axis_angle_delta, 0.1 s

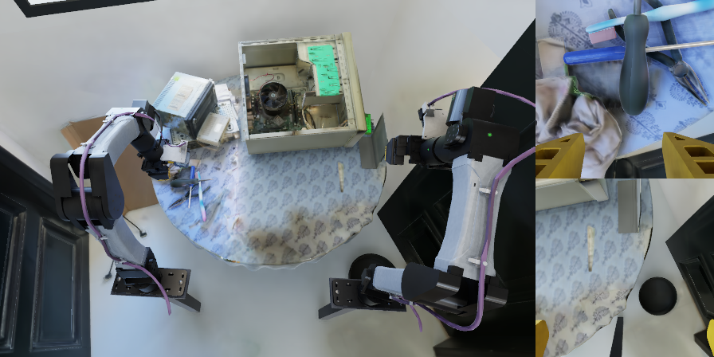R 275 -355 321, 49 -2 -87, -2 -100 1, 93. L 328 308 103, 4 -20 -98, -100 -2 -3, 46. Camera -136 -10 886, 50 0 -87, 5 -100 3

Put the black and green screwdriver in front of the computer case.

left position: -0.7 -0.8 -0.4; rotation: -0.61 0.66 -0.43 3.3; gripper: 4.6
